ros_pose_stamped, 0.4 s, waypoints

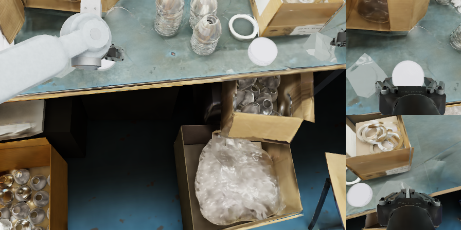R 668 -569 98, 46 -6 -89, -14 -99 0, 9. L 651 88 27, 39 0 -92, 0 -100 0, 84. Camera 158 -8 866, 35 -11 -93, -4 -99 10
right_pose: {position: {x: 0.6681, y: -0.5692, z: 0.0983}, orientation: {x: 0.969, y: -0.069, z: 0.237, w: 0.014}}
right_gripper: {position: 0.0090}
left_pose: {position: {x: 0.6506, y: 0.0883, z: 0.0275}, orientation: {x: 0.980, y: -0.002, z: 0.197, w: 0.001}}
left_gripper: {position: 0.0838}

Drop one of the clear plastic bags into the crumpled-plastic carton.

right_pose: {position: {x: 0.6661, y: -0.5691, z: 0.1083}, orientation: {x: 0.968, y: -0.066, z: 0.243, w: 0.019}}
right_gripper: {position: 0.0000}
left_pose: {position: {x: 0.6526, y: 0.0882, z: 0.0315}, orientation: {x: 0.980, y: -0.003, z: 0.201, w: 0.002}}
left_gripper: {position: 0.0695}
